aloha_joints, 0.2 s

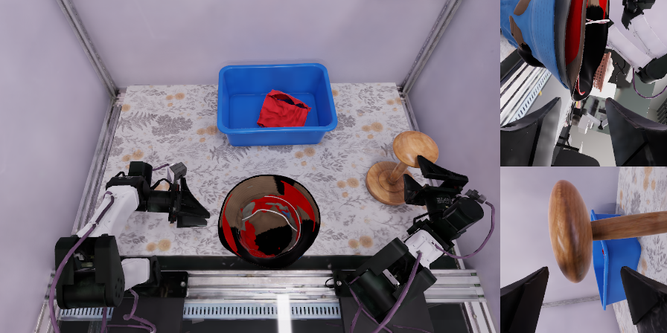R joints -56 56 13 31 -49 84, 265 -425 200, 99 -11 -12, -11 6 -99, 80. L joints 1 69 36 -55 77 -4, 140 149 181, 4 -96 -26, 3 -26 96, 50. Camera -186 16 976, 51 1 -86, 0 -100 -2
[0.018, 1.212, 0.633, -0.955, 1.336, -0.070, 0.54, -0.979, 0.969, 0.231, 0.541, -0.854, 1.464, 0.87]

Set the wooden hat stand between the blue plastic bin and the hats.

[0.018, 1.212, 0.633, -0.955, 1.336, -0.070, 0.55, -0.935, 1.018, 0.271, 0.586, -0.801, 1.474, 0.87]
